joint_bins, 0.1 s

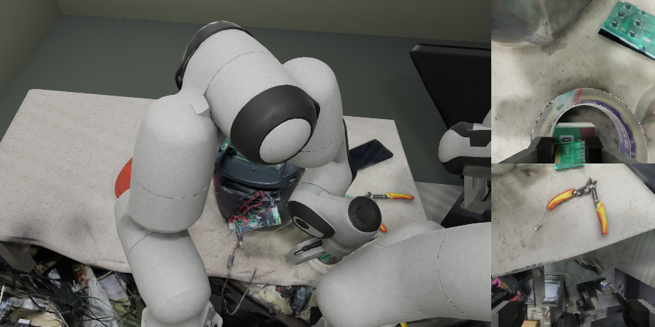R joints 36 -27 -79 -151 -41 138 -42, 324 -442 181, 0 0 -100, 98 -20 0, 77. L joints -56 15 0 -153 58 161 -96, 197 -128 48, 24 13 -96, 47 -88 0, 22. Camera -315 5 971, 64 8 -77, 12 -99 0

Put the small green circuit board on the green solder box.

128 128 128 128 128 128 128 255 128 128 128 128 128 128 128 117
